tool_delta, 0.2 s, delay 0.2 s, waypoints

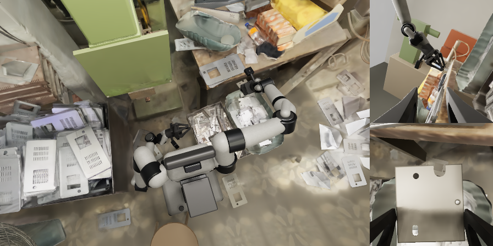R 369 1236 578, -22 92 34, 90 6 44, 73. L 14 1251 332, 92 -32 23, 38 88 -28, 30. Camera 1302, 0 96 28, 100 0 0

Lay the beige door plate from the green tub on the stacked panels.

R562508516499501500495 L500500499499500500501
